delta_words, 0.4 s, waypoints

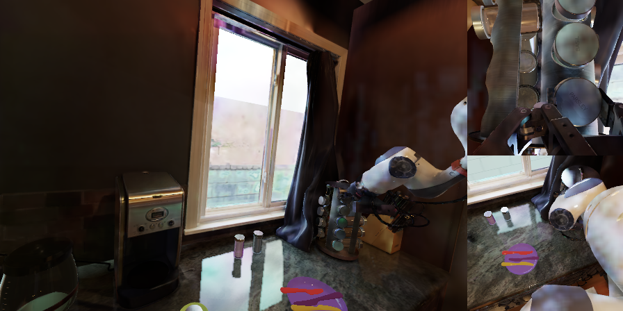R 531 234 825, 8 55 83, -100 1 9, 45. Camera 528, 1 10 100, 100 -8 0

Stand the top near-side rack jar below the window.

R left 6 up 4 near 68 tipaway 0 close 40
